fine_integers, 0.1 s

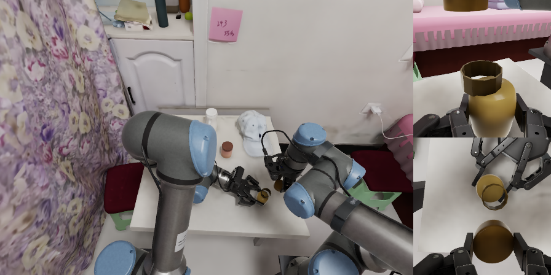R 299 -229 152, 1 0 -100, 98 21 1, 46. L 289 -181 40, -32 -91 -26, -94 33 0, 49. Camera -95 45 896, 64 3 -77, 5 -100 0
29896,-22913,15235,19685,24398,49,4642,28913,-18056,3975,11110,-15650,8517,4895

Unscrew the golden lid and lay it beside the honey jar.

30552,-24470,10010,19680,24394,0,669,28913,-18056,3976,11114,-15648,8519,901
